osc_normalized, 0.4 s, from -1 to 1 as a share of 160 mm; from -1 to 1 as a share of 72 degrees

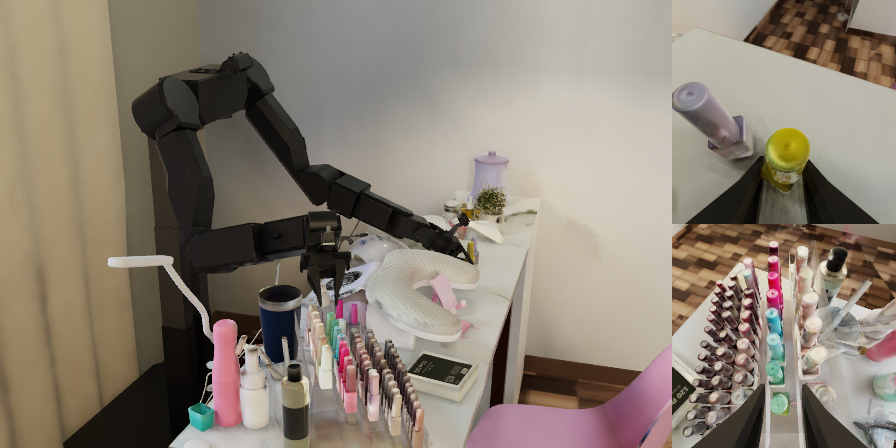R 511 -463 194, 33 -68 -66, -90 -44 0, 28. L 667 232 24, 75 33 -58, 41 -91 1, 28. Camera 989 -1729 848, -32 88 -34, 94 34 0

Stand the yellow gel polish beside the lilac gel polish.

[0.001, -0.001, 0.002, 0.000, 0.000, 0.000, 0.46, -0.001, 0.007, 0.008, 0.000, 0.000, 0.002, 1.00]
